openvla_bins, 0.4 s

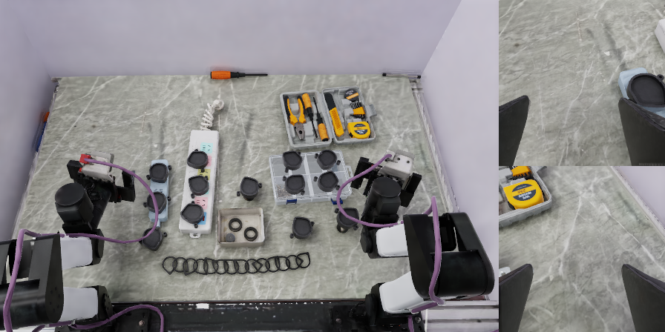R 341 21 1027, 39 -66 65, 92 31 -24, 88. L -333 10 999, 12 -75 65, 98 18 3, 88. Camera 976, 1 -51 -86

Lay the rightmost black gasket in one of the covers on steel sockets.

116 124 99 102 120 117 100 128 128 128 128 128 128 255
